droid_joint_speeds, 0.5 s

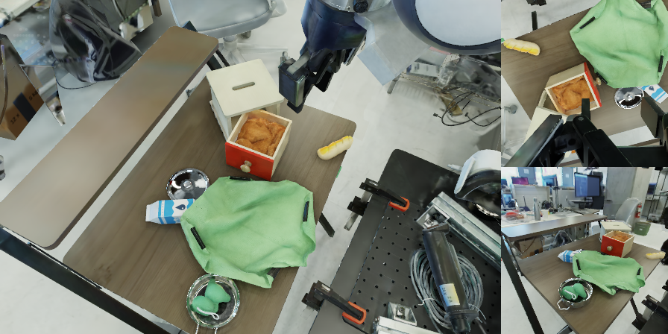R joints -3 -17 5 -136 -1 127 15, 487 14 361, 13 -3 -99, 21 98 0, 55. Camera 359 363 730, 30 -46 -84, -84 -54 0

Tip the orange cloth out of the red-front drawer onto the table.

[-0.19, 0.29, 0.31, -0.15, -0.44, 0.63, 1.19, 0.72]
